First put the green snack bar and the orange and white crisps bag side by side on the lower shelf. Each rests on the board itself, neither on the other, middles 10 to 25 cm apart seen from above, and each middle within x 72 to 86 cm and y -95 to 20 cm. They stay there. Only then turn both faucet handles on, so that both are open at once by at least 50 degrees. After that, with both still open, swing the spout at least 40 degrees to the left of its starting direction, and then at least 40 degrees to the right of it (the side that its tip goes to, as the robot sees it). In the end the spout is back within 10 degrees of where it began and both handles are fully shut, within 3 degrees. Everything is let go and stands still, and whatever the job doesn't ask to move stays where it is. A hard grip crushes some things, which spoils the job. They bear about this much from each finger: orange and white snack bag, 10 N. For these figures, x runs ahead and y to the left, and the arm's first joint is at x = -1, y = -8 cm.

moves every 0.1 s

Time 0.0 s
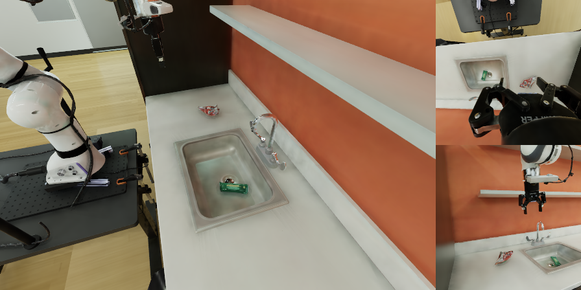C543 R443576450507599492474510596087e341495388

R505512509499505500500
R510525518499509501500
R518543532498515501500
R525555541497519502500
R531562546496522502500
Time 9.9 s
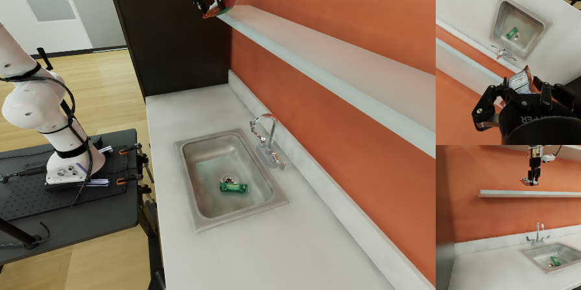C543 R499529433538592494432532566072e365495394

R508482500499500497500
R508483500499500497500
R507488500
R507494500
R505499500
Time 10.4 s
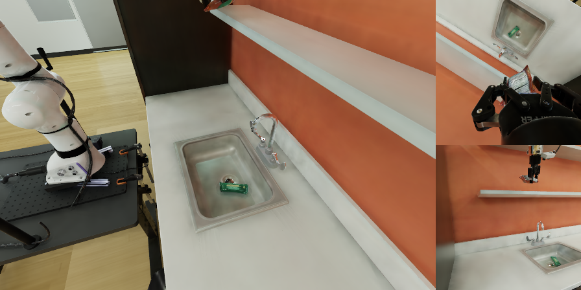C543 R501525433540591494433534566072e366495394

R503501500
hold
hold
R498499501
R498499500
R498500500
R498500499
R498500499
R498500499
R498500499
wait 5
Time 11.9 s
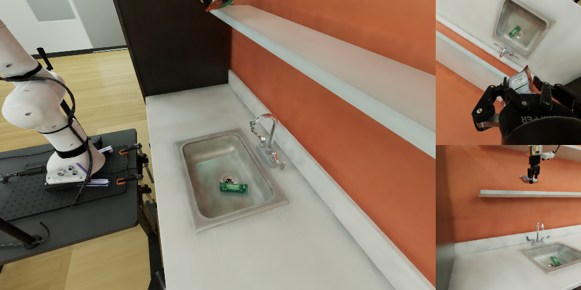C543 R501525433540591493433535565072e368495395

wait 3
R514503505
R529503511
R546504517
R561504523
R566505525
R566507525
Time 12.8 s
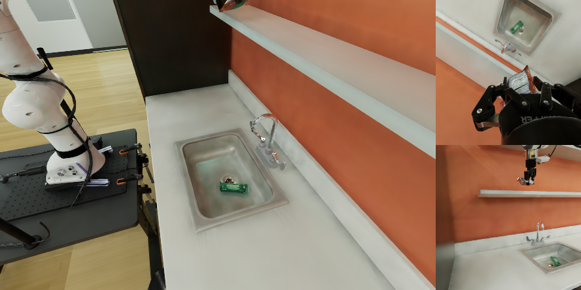C543 R514526437541591493433535565072e379498398

R556508521
R546509517
R535508513
R527507511
R522507509
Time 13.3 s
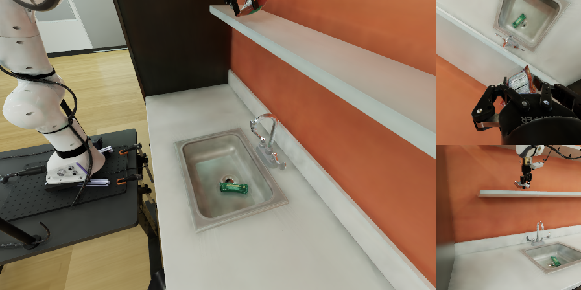C543 R526531441540591493433535565072e393504402

R519508508
R515506507501500500515
R513503506501500500515
R511501505501500500512
R509500505
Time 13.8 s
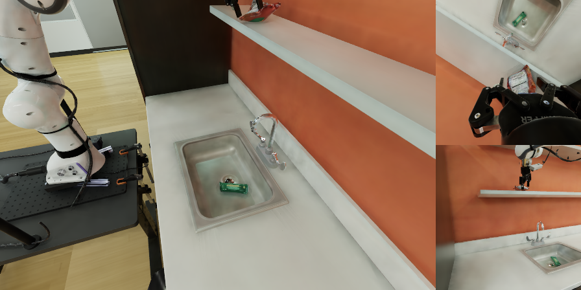C543 R528532442540591493433535565087e395506403

R508501504
R508501504
R507502504
R505502503
R503501502
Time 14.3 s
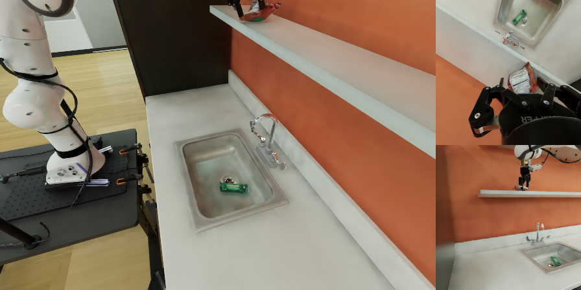C543 R530533443540591493433534566087e397507404

hold
hold
R499499499
R499499499
hold
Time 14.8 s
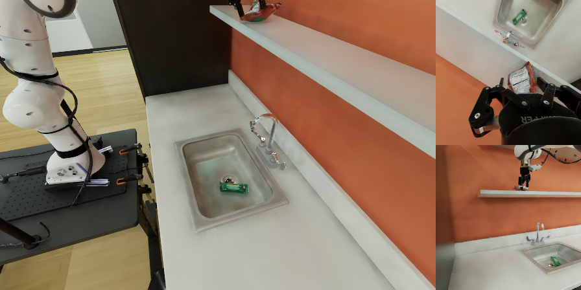C543 R531532443540591494433534566087e398507404

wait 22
R491494492
R484487485
R477481479
R472477476
R460482472
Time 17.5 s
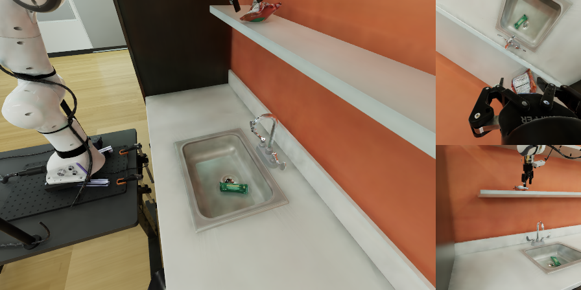C543 R526526437541591492433536565087e391504401

R451488469
R438503463
R429515458502500500500
R434540455505505499500
R442562454507509499500
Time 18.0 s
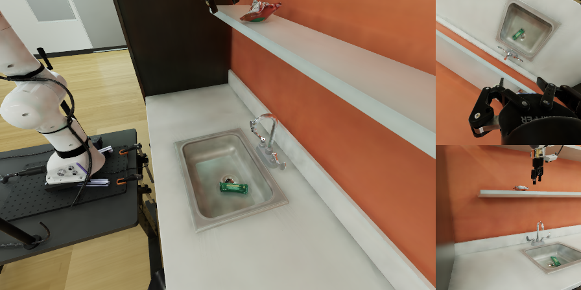C543 R506528422539592491434535566087e370496394

R457583456509514499500
R470596460511517499500
R480600464512519498500
R485598466512520498500
R490595467513521498500
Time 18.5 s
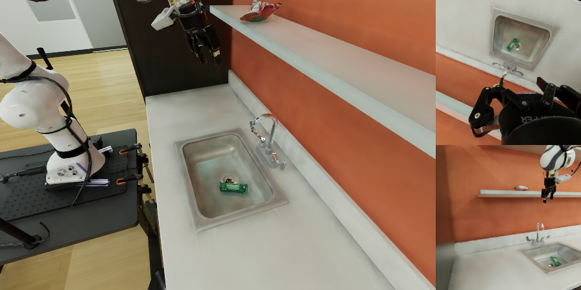C543 R496564406535593491448528581087e356494390

R495591468513522498500
R502589469513523498500
R509589471512523498500
R519591472512524498500
R526592473512525498500
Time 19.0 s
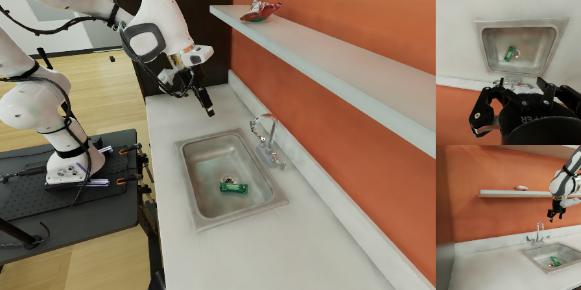C543 R493600393533594493471517594087e363495389

R531593473511525499500
R533593474511524499500
R534590477510522499500
R533588479509520499500
R533582483507518498500
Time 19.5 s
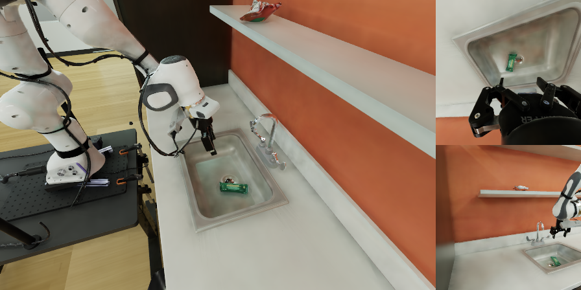C543 R497634384530595495495506600087e389501388

R534579486506516498500
R533576489504514498500
R531574490504512498500
R530567491503511498500
R528560491503510498500
